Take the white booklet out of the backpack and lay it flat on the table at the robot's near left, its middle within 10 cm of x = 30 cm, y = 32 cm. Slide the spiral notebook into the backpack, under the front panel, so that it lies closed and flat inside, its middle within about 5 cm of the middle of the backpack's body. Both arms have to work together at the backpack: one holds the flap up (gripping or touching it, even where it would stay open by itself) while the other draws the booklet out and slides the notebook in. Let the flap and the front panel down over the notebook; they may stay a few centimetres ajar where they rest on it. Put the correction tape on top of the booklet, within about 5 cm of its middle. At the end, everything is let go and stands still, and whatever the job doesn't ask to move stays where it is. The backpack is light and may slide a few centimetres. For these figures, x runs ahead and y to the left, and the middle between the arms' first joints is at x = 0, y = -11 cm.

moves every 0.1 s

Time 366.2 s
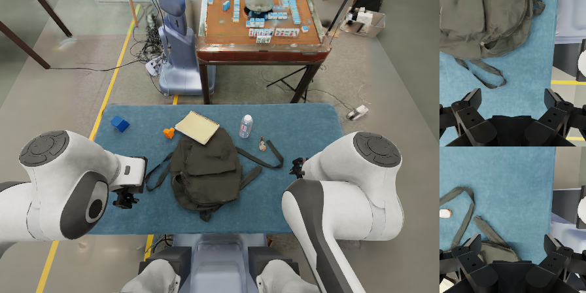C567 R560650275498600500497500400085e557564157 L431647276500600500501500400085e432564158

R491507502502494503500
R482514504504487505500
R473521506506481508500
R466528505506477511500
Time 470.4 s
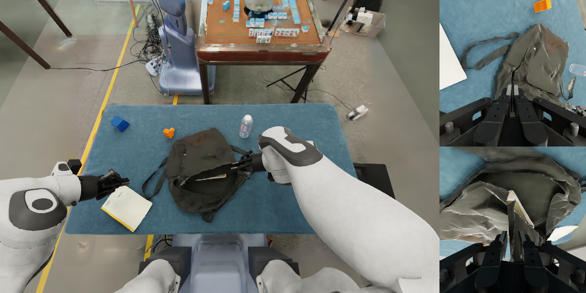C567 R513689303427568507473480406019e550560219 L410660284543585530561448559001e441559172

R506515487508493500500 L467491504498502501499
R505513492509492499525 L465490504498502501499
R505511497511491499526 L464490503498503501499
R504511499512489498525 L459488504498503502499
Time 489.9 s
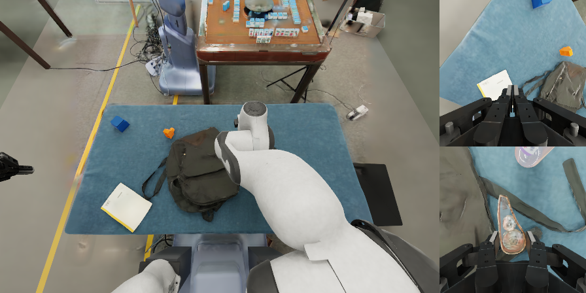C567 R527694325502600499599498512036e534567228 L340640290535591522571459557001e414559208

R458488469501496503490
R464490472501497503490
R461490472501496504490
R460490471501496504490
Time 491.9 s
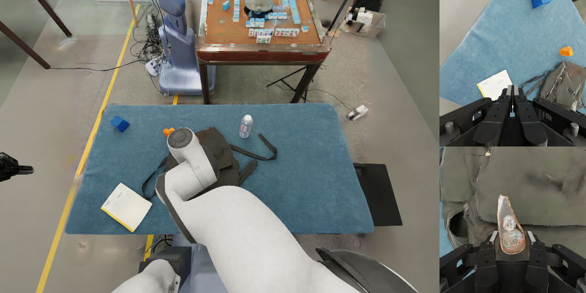C567 R473690300500600500596500527036e529564217 L340640290535591522571459557001e414559208

R459500477500496500490
R466501481500497500490
R463503482500497500490
R461504482500497500490
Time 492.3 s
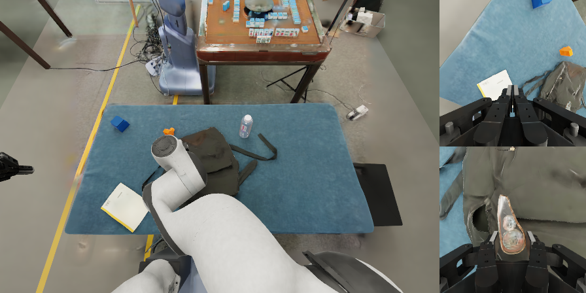C567 R463689295499600500595501530036e526565216 L340640290535591522571459557001e414559208

R457505481500496500490
R464504484500497500490
R462505483500497500490
R460505482500497500490
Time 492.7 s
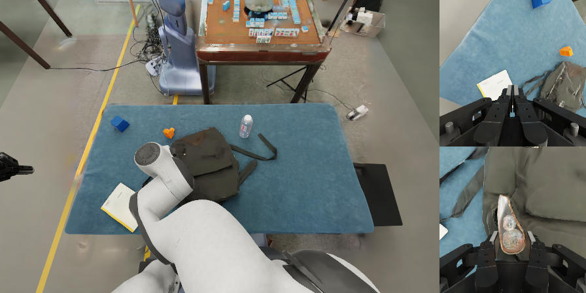C567 R452690290499600500595501533036e522567215 L340640290535591522571459557001e414559208

R456505480500497500490
R463504483
R461505482499497500490
R460506482499497500490
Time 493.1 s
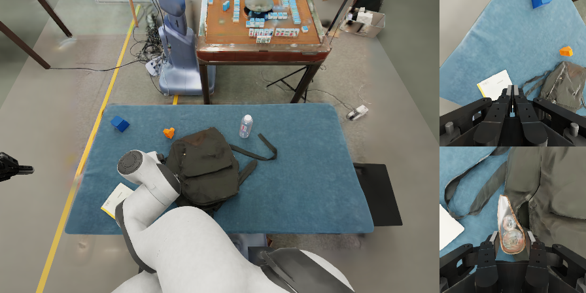C567 R440692284500600500594500535036e516570215 L340640290535591522571459557001e414559208

R455506480499497500490
R462505483
R460506482500497501490
R459506481500497501490
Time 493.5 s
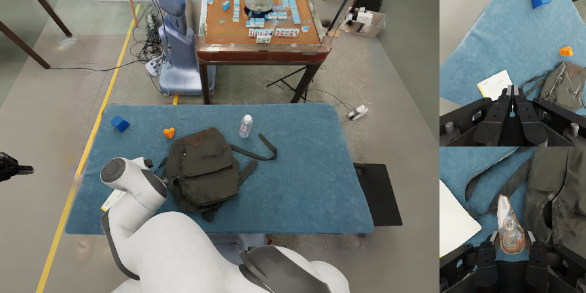C567 R430694280500600500593500538036e511574215 L340640290535591522571459557001e414559208

R455506479500497501490
R462504482
R460504482500497500490
R459504482500497500490
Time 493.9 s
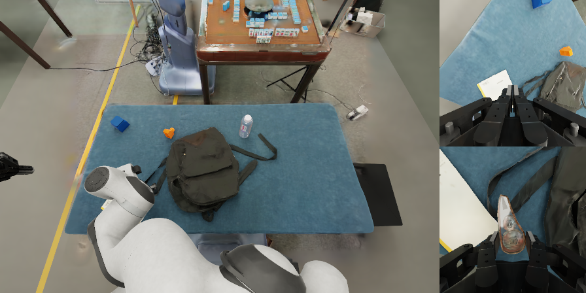C567 R419696274500600500592500540036e506578215 L340640290535591522571459557001e414559208

R454505480500496500490
R462504484500497500490
R460507483500497500490
R460511484500497500490
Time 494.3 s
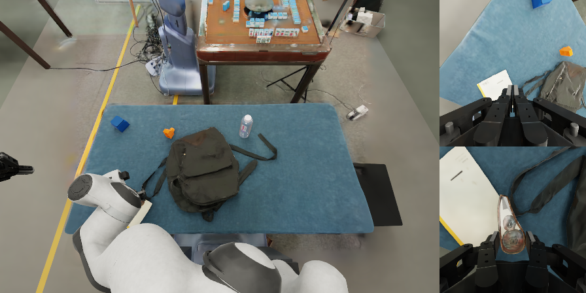C567 R408698269500600499591500542036e500583215 L340640290535591522571459557001e414559208

R456513482500497501490
R463511485
R466519487
R471524489
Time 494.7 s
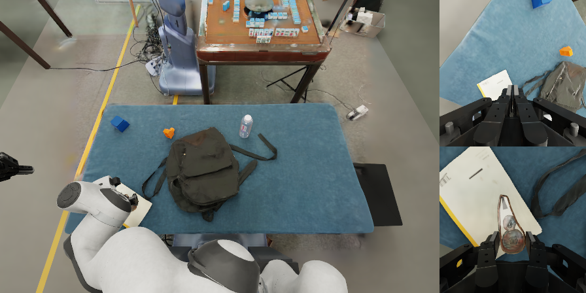C567 R399703265500600499590501543036e495590215 L340640290535591522571459557001e414559208

R474527490
R475526491501498500490
R478523492
R481518494
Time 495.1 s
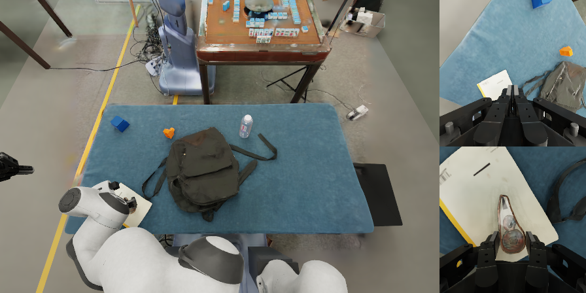C567 R395711263501600499590500544036e490596216 L340640290535591522571459557001e414559208

R484513495
R486509496
R487505496
R489504497
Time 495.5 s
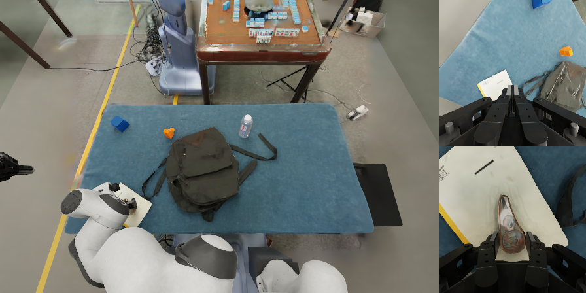C567 R393716262502600499590499544036e488601216 L340640290535591522571459557001e414559208

R490505497
R491506497
R491506497501499503490
R491503497501499503490
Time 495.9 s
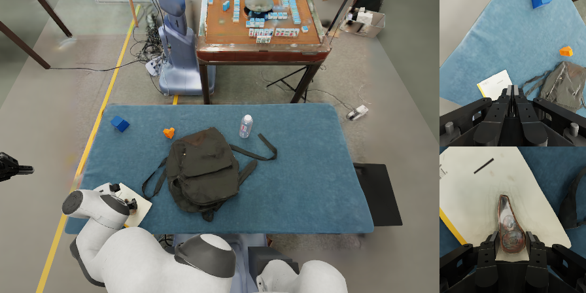C567 R392717262502600499590499544036e487602216 L340640290535591522571459557001e414559208

R491502497501499503490
R491502497501499503490
R491502497501499503490
R491502497501499503490
R493502497
R494502498
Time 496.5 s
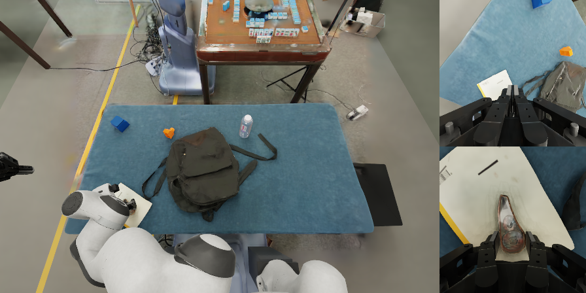C567 R391717262500600500590500545036e487602216 L340640290535591522571459557001e414559208

R496502498
R497502498
R497502499
R498502499
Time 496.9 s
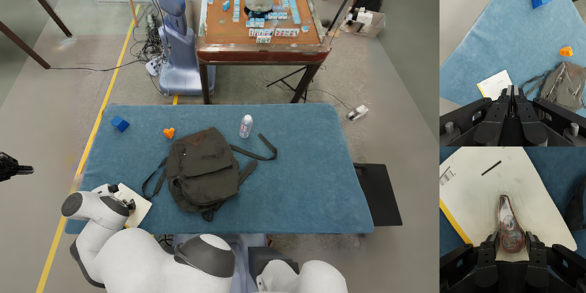C567 R390717262499600500589500545036e487602216 L340640290535591522571459557001e414559208

R499502499
R500502499
R500502499
R500502499499500500526
R500502499499500500526
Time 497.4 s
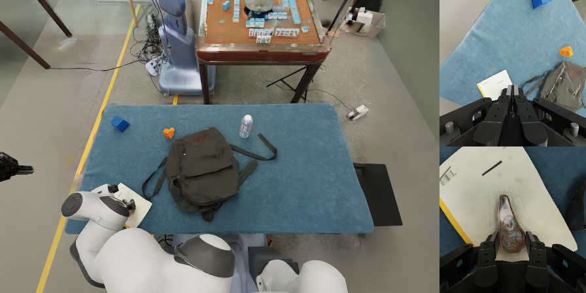C567 R390717262499600500589500545036e487602216 L340640290535591522571459557001e414559208

R500502500499500500526
R500501500499500500520
R500498502500500500509
R499494503
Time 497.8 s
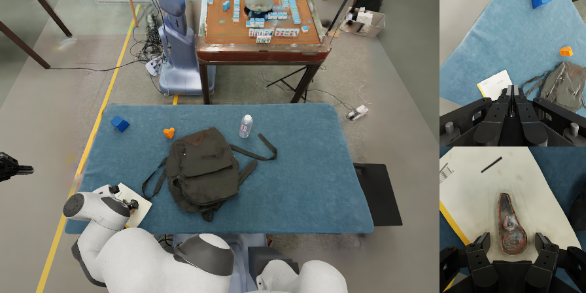C567 R390719261499600500589501545062e487603216 L340640290535591522571459557001e414559208

R500494502
R501496501
R502497499
R503498499
R503498498
R503498498
R503498498
R502498498
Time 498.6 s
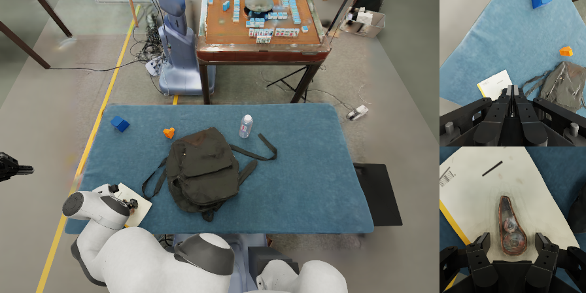C567 R390719262499600500589501545062e487603217 L340640290535591522571459557001e414559208

R502485499
R502472499
R506453500
R511439500
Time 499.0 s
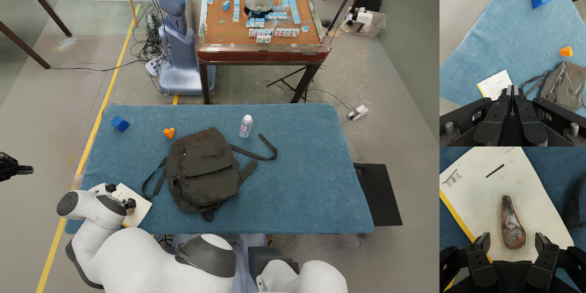C567 R390712262499600500589501545062e489600216 L340640290535591522571459557001e414559208

R525435502
R538438503
R551445503
R558450503
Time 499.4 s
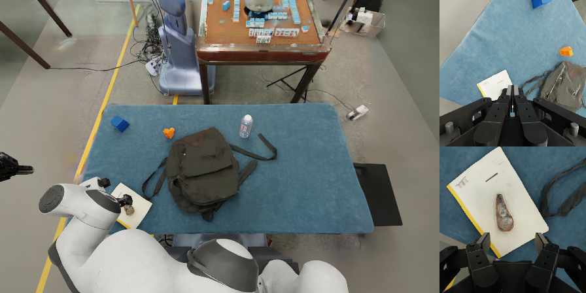C567 R396693264499600500590501544062e497587215 L340640290535591522571459557001e414559208

R561453502
R562453502
R556458501
R550463500
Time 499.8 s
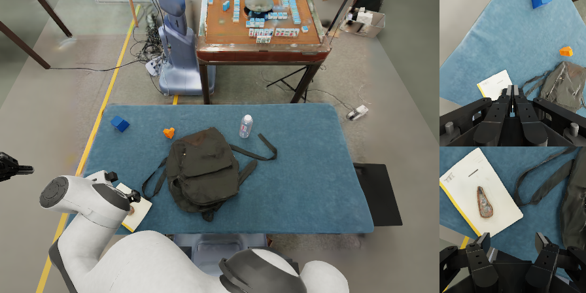C567 R410680265500600500590500543062e508575213 L340640290535591522571459557001e414559208

R536476499
R524489498
R514498498
R508503499
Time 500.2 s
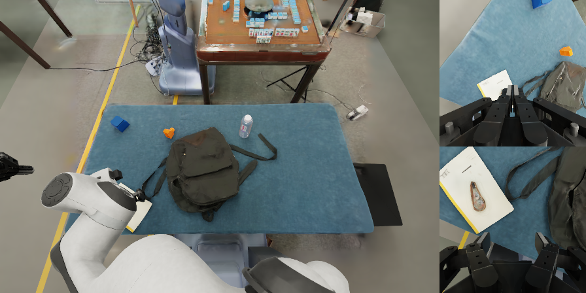C567 R416675265500600500590500543062e515570211 L340640290535591522571459557001e414559208

R506504500
R504502501
R503501501
R502499501
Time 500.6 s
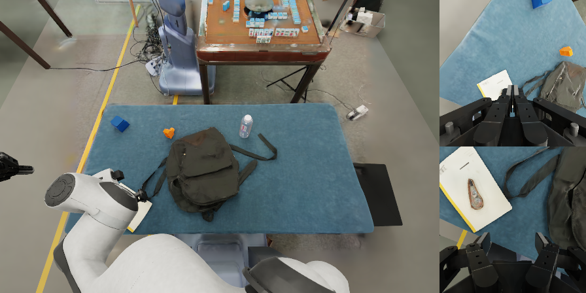C567 R417676265500600500589500545062e515570211 L340640290535591522571459557001e414559208

hold
R500498500
R500498499
hold
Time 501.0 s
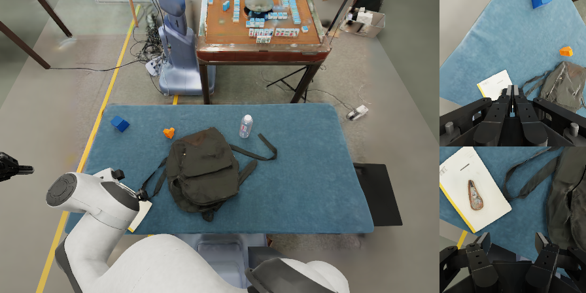C567 R418675265500600500589500545062e515569211 L340640290535591522571459557001e414559208

hold
hold
hold
hold
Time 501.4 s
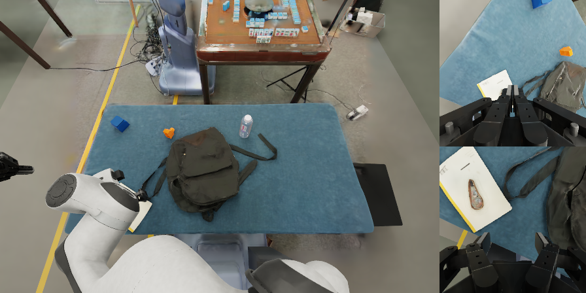C567 R418675265499600500589500545062e515569211 L340640290535591522571459557001e414559208

hold
hold
hold
hold
